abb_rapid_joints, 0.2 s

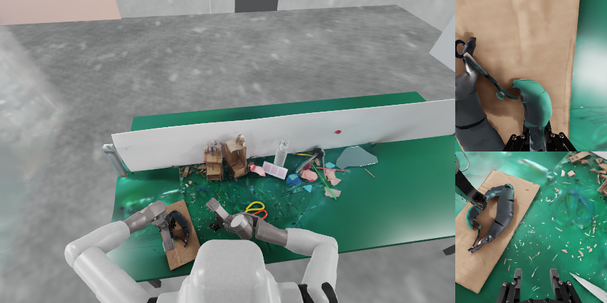R joints 47 33 -73 -113 80 47 -40, 403 45 147, 47 48 -74, 71 -70 0, 40. L joints -84 51 118 -86 31 -26 -48, 431 292 24, 11 3 -99, -28 96 0, 18. Camera -89 5 1236, 65 -4 -76, -8 -100 -1
T_ROB_R: MoveAbsJ [47.0,33.1,-73.4,-112.9,79.7,47.3,-39.7], vmax, fine, tool0;
T_ROB_R: g_MoveTo 39.6;
T_ROB_L: MoveAbsJ [-83.6,50.8,117.9,-86.5,31.0,-26.4,-47.9], vmax, fine, tool0;
T_ROB_L: g_MoveTo 18.4;

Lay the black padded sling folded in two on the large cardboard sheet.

T_ROB_R: g_MoveTo 40.1;
T_ROB_L: MoveAbsJ [-83.1,50.2,117.6,-86.8,29.8,-24.6,-48.5], vmax, fine, tool0;
T_ROB_L: g_MoveTo 0.0;
